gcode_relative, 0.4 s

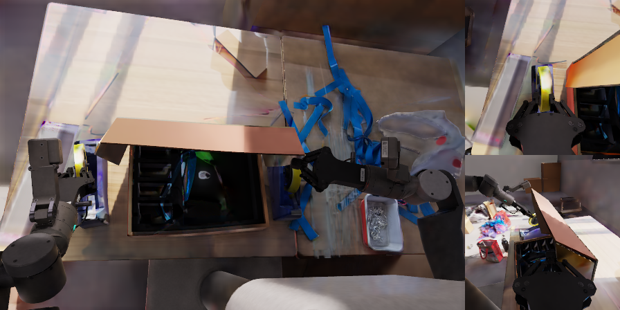R 286 -52 323, 21 96 -18, 98 -22 -1, 0. L 284 381 186, 70 7 -71, 11 -99 1, 19. Camera 121 195 856, 31 -21 -93, -1 -98 22

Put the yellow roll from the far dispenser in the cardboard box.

T1 G91 G1 X39.3 Y-2.6 Z13.9 A-1.6 B0.8 C0.7 S0.0
T2 G91 G1 X-0.1 Y0.4 Z7.0 A0.0 B0.0 C0.0 S0.0
